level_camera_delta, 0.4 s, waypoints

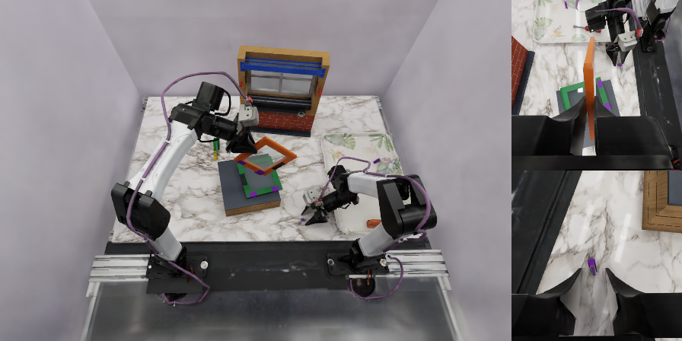R 186 930 331, -81 52 -27, -32 0 95, 32. L -2 663 457, 89 45 -4, -2 -6 -100, 10. Camera 949, 0 87 50, 100 0 0

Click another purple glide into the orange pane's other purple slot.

R497498499500500503499 L500500500501500499490
